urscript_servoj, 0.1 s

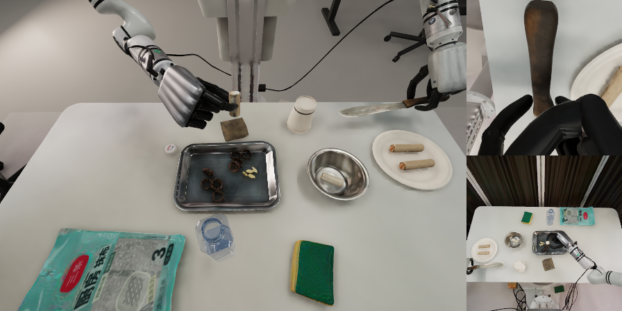R joints 50 -95 6 -73 -81 60 35, 424 -18 193, -24 97 -9, 91 26 32, 20, tips -32 95 116, -51 112 136, -39 71 78, -49 76 61, -64 78 50. L joints -27 -65 19 -99 49 68 18, 288 456 71, 4 -37 -93, 99 17 -3, 23, tips 20 95 119, 42 117 141, 33 73 79, 47 77 69, 61 81 58. Camera 719 7 469, -53 -6 -84, -5 100 -4
servoj([0.8668, -1.6651, 0.1074, -1.2787, -1.4186, 1.0410, 0.6138]) # right
rq_move(205) # right
set_thumb([-0.032, 0.095, 0.116]) # right
set_index([-0.051, 0.112, 0.136]) # right
set_middle([-0.039, 0.071, 0.078]) # right
set_ring([-0.049, 0.076, 0.061]) # right
set_little([-0.064, 0.078, 0.050]) # right
servoj([-0.4753, -1.1430, 0.3339, -1.7260, 0.8597, 1.1796, 0.3227]) # left
rq_move(198) # left
set_thumb([0.020, 0.095, 0.119]) # left
set_index([0.042, 0.117, 0.141]) # left
set_middle([0.033, 0.073, 0.079]) # left
set_ring([0.047, 0.077, 0.069]) # left
set_little([0.061, 0.081, 0.058]) # left

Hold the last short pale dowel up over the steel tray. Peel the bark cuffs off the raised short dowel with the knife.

servoj([0.8510, -1.6872, 0.1168, -1.3013, -1.4007, 1.0296, 0.7175]) # right
rq_move(255) # right
servoj([-0.4222, -1.2787, 0.3219, -1.5489, 0.8688, 1.1472, 0.2530]) # left
rq_move(255) # left
set_thumb([0.020, 0.095, 0.120]) # left
